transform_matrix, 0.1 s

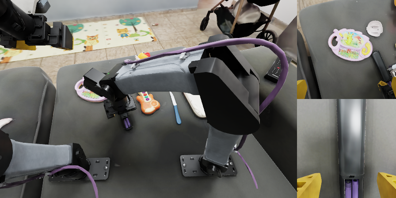R 212 99 56, 25 8 -96, 36 -93 1, 61. L 282 273 308, 49 -1 -87, 0 -100 1, 93. Camera -63 6 529, 57 -4 -82, -3 -100 3
right matrix: 0.897 0.365 0.251 0.212 0.355 -0.931 0.084 0.099 0.264 0.014 -0.964 0.056; gripper: 0.061
left matrix: 0.869 0.003 0.495 0.282 0.009 -1.000 -0.009 0.273 0.495 0.012 -0.869 0.308; gripper: 0.093

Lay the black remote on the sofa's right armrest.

right matrix: 0.895 0.369 0.252 0.218 0.356 -0.930 0.094 0.098 0.269 0.006 -0.963 0.032; gripper: 0.060
